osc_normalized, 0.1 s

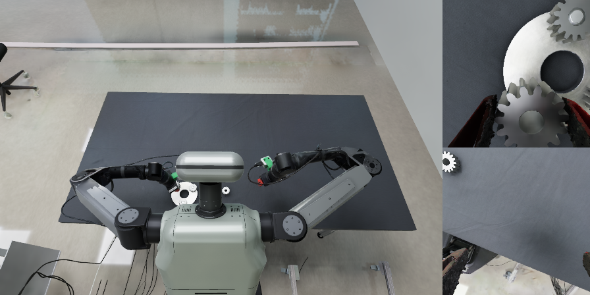R 234 -254 238, 13 4 -99, 37 -93 1, 92. L 287 201 62, 11 -23 -97, -88 -47 1, 50. Camera -156 -33 1198, 51 0 -86, -1 -100 0

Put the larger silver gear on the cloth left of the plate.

[0.000, 0.000, 0.000, 0.000, 0.000, 0.000, -1.00, 0.001, -0.003, 0.019, 0.000, 0.000, 0.000, 0.82]
